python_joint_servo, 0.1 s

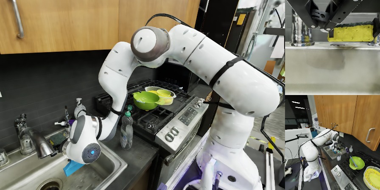R joints 13 64 22 -99 -145 125 148, 642 340 163, 88 2 -47, 3 -100 1, 61. Camera 0 515 727, 56 -72 -41, -76 -64 9
arm.servo_j([0.224, 1.121, 0.389, -1.727, -2.526, 2.178, 2.575])
arm.gripper.move(0.061)

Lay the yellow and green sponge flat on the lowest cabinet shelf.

arm.servo_j([0.179, 0.943, 0.406, -1.934, -2.417, 2.268, 2.397])
arm.gripper.move(0.021)
